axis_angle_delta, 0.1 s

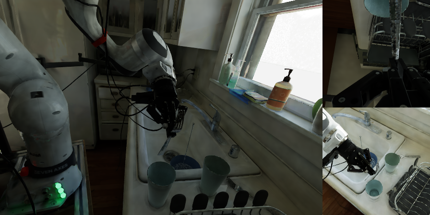R 308 -195 257, -23 -78 -58, 97 -23 -7, 9. Camera 96 -463 490, 48 77 -42, 87 -48 12

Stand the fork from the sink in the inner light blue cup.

position: -1.6 -2.1 1.7; rotation: -0.68 -0.19 -0.71 5.1; gripper: 0.0
